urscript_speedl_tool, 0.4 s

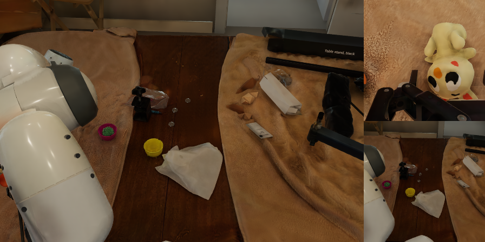R -503 860 730, -47 79 -40, -65 0 76, 89. Camera 892, -1 70 71, 100 2 0

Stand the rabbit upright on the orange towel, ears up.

speedl(in_tool([0.001, 0.000, -0.001, 0.00, -0.02, 0.01]), a=5)
rq_move(128)
